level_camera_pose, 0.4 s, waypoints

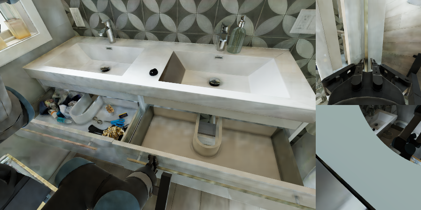R -48 558 236, 19 76 62, -23 65 -73, 20. Camera 445, -5 70 71, 100 6 0
R488640309519576562477565427020

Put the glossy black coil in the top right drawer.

R487626308519579559476562425067
